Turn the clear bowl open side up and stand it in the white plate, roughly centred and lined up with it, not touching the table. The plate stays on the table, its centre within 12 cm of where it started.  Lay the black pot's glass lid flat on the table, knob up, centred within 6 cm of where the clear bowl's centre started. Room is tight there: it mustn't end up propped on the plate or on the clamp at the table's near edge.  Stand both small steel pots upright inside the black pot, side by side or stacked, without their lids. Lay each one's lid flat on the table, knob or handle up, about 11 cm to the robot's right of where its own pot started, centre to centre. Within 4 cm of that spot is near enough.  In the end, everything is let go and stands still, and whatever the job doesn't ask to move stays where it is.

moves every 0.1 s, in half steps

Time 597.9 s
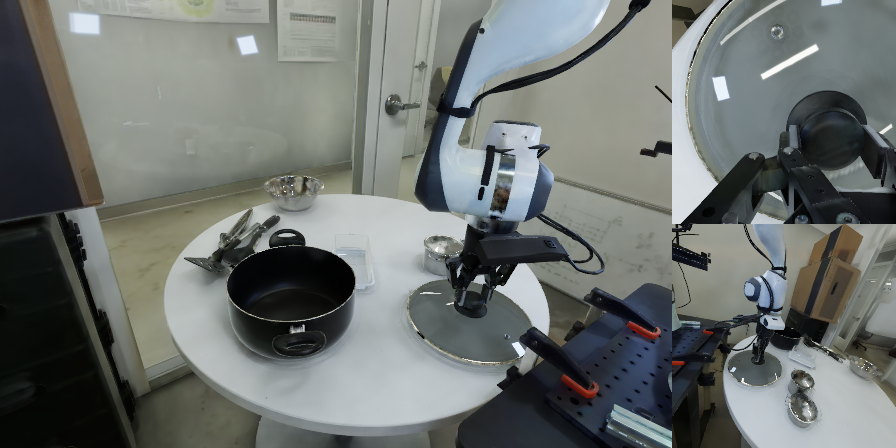C526 R574611395500600500400500490047e578447352

R491514496
R490518498
R493518502500502500518
R497516503500502500518
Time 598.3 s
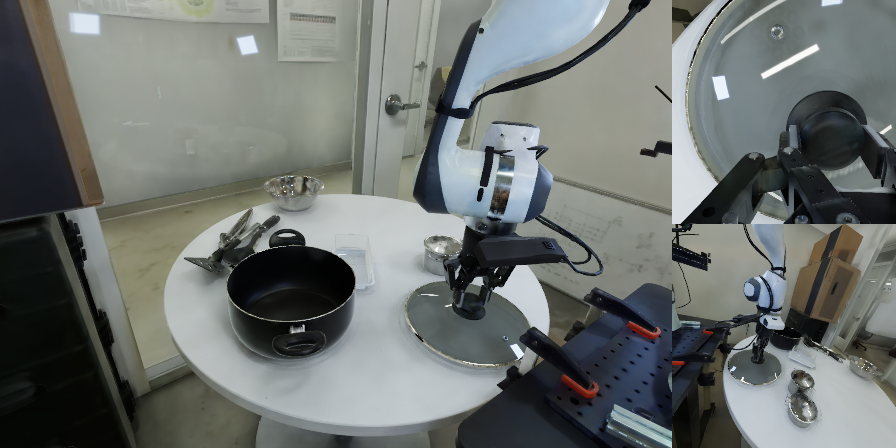C526 R573611394500600500401500489050e577447352

R500516506500504500518
R499516504500504500512
R497518501
R498518499
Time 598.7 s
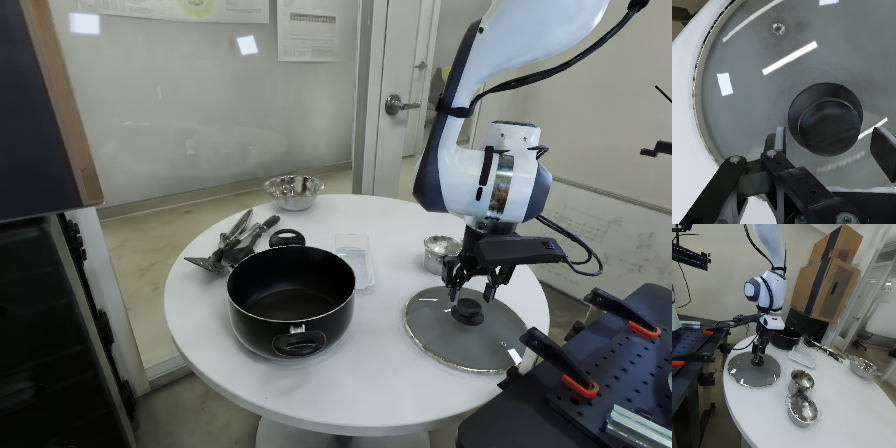C526 R573611394500600500400500490065e578447352

R498518499
R501518503
R504516501
R504514501
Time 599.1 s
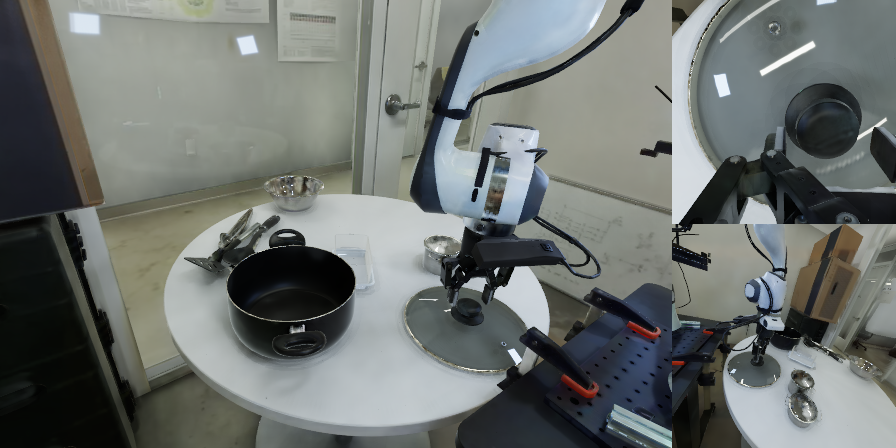C526 R572612394499600500400499491065e577448353

R502510501
R502504501
R500472500
R500442500
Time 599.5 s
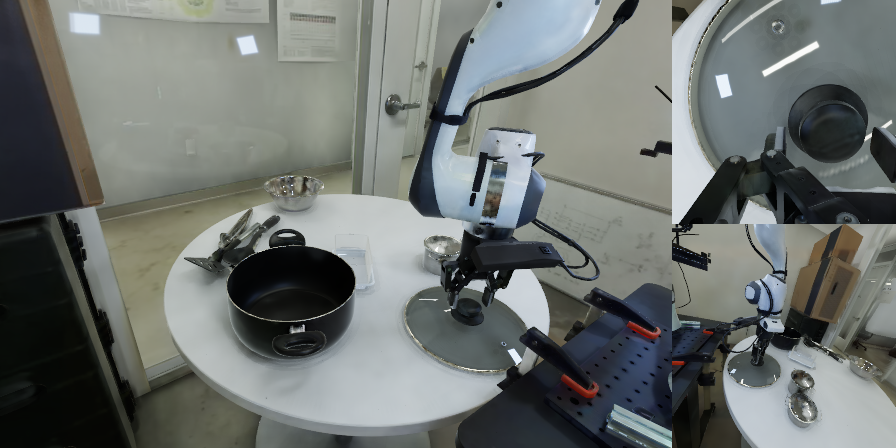C526 R573613396501600500400501490065e576448353

R508412524500496500472
R516390536497494503472
R524406543494494504475
R532432546492494505485
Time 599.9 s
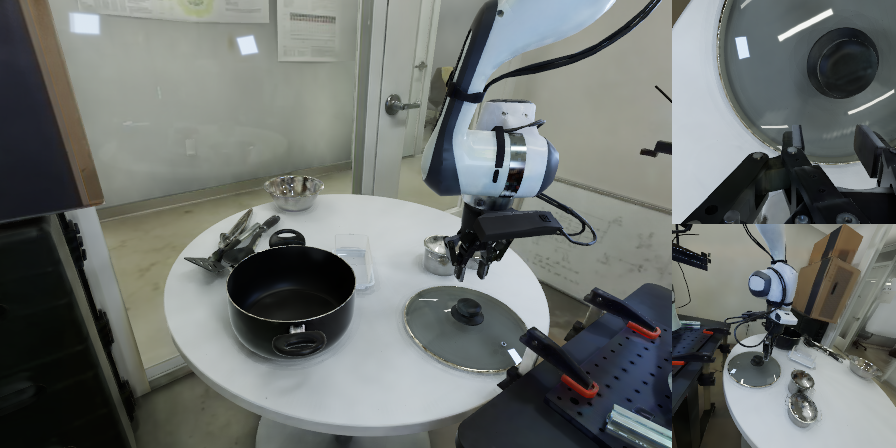C526 R575604405503600504401503486043e579443348

R537460550492494505494
R528480532492494503500
R525488541492492503500
R525492552492490503500
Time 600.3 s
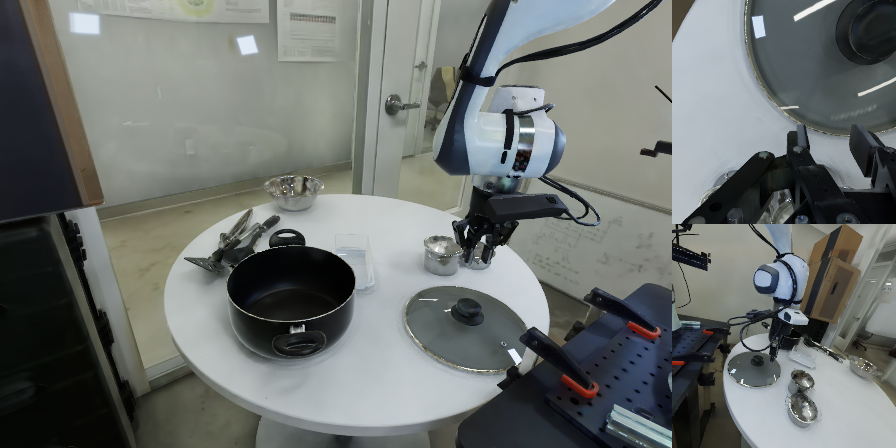C526 R581599415501600503401501483036e584442350

R530494569493488502500
R526498555493490502500
R531500561492490499500
R532502563492490499500
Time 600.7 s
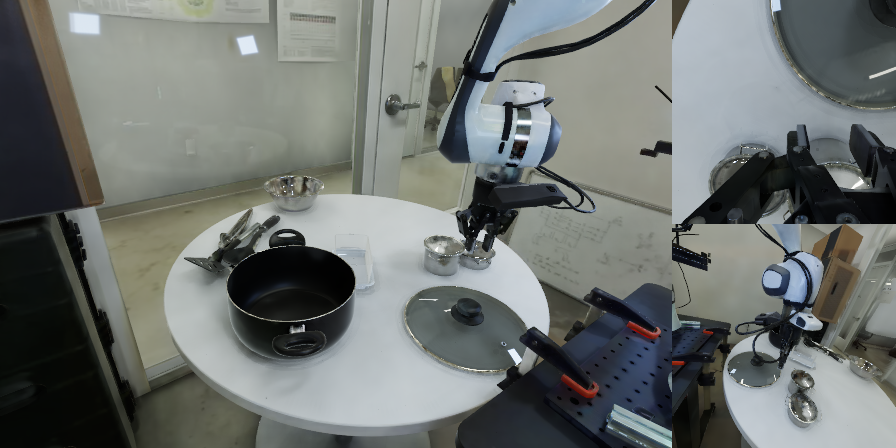C526 R585598425500600503402500479036e585443355

R533500572493488497500
R526500557494490500500
R529504560494490500500e509520538
R529506564492488499500
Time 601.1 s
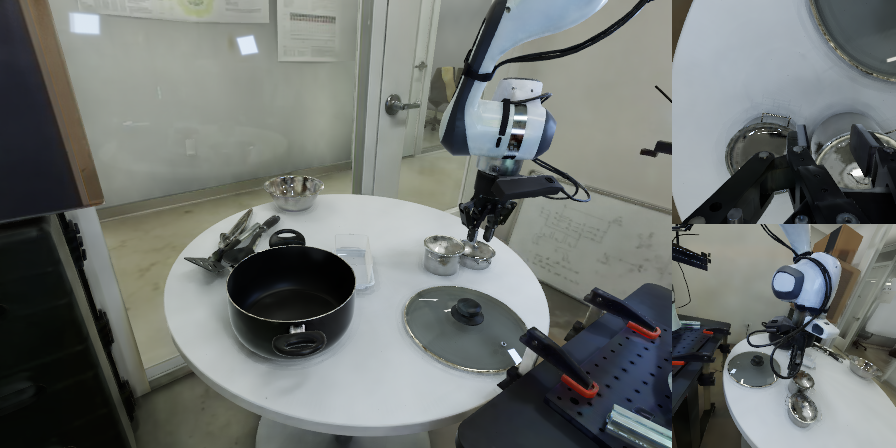C526 R590598436500600503403501475036e585447360

R530508569492488499500
R523508558494490500500
R520512550494490500500
R515516540494490500500
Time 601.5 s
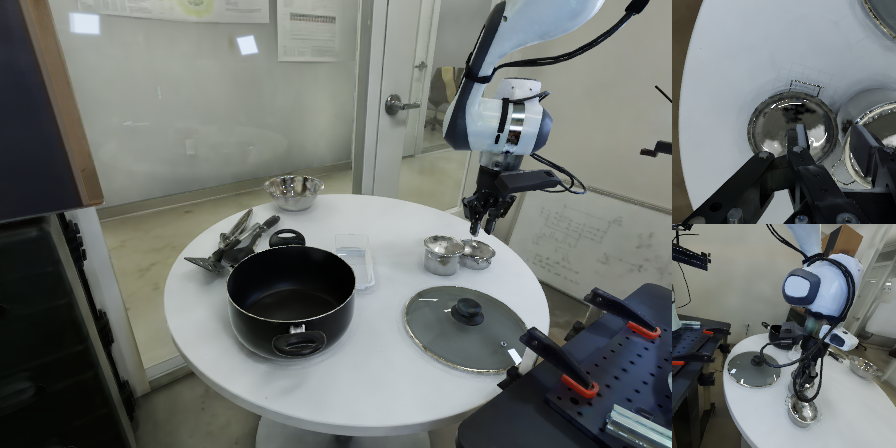C526 R595599446500600503404501471036e586450366

R511516534492492499500
R508514529492492499500
R506510524494494500500
R504508519494494500500
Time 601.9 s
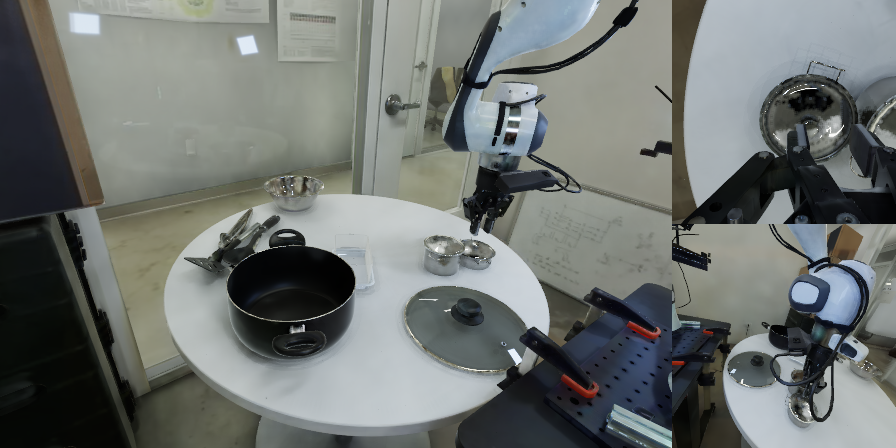C526 R597602451500600502405501468036e587454370

R503506514494494500500
R502504511494496500500
R502502511494496500500
R503502510494496500500
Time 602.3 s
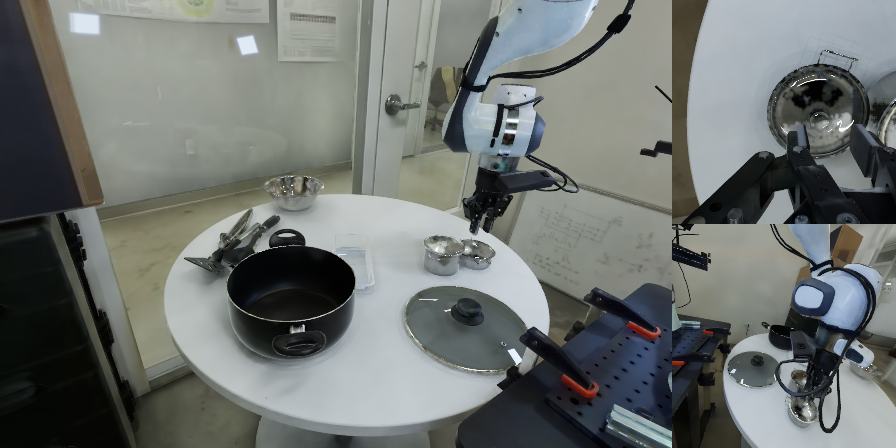C526 R598603454500600503406501467036e587456372

R500500504494496500500
R498498499494496500500
R496496494494498500500
R495496492494498500500
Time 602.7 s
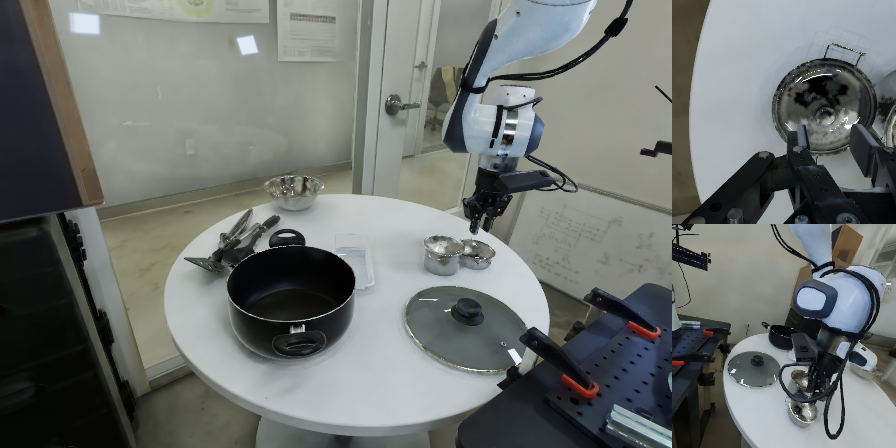C526 R598604455500600503406501466036e587457373

R495496492494498500500
R495494492494498500500
R496494494
R498494495
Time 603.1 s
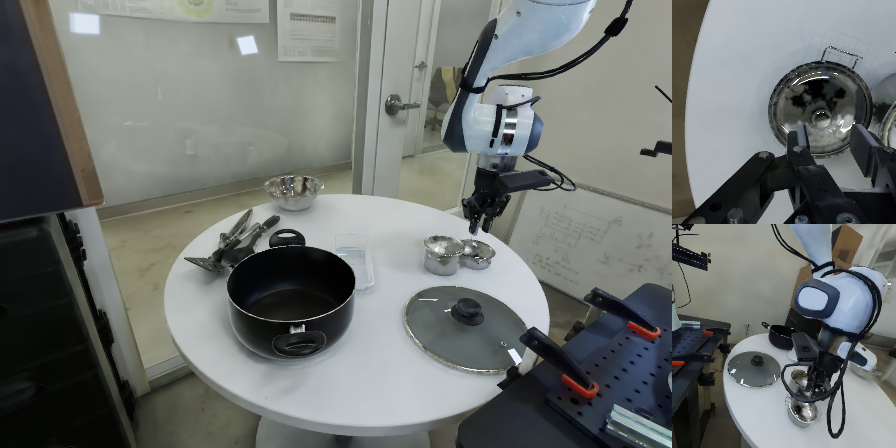C526 R598604455501600501407501464036e587457373

R499494497
R501494498
R501494498
R501494498
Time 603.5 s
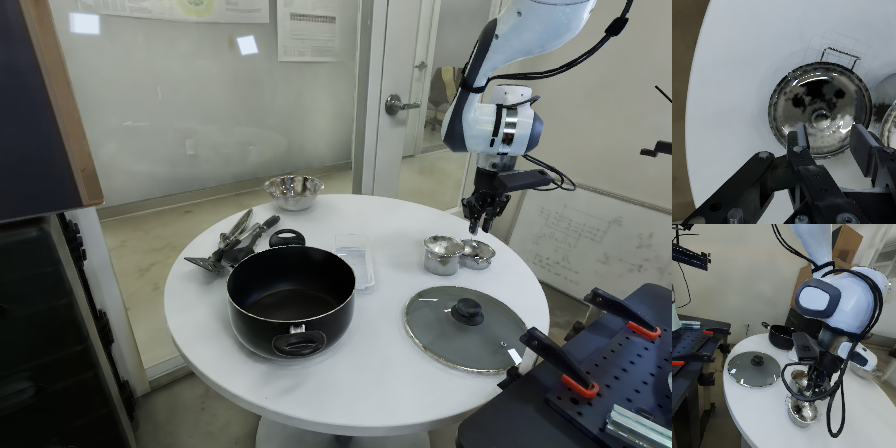C526 R598604455501600500406501465036e587457373

R499494497
R499494497
R499496497
R499496497
R501498496
